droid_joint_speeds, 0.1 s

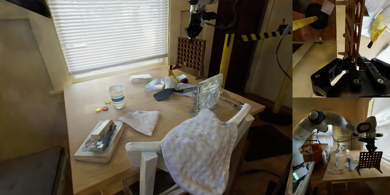R joints 0 40 -29 -72 21 118 -10, 735 -259 265, 17 -5 -98, 32 95 0, 15. Camera 167 734 441, 64 -61 -47, -71 -70 -6

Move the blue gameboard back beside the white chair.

[-0.02, -0.01, 0.03, 0.00, -0.03, 0.00, 0.02, 1.00]
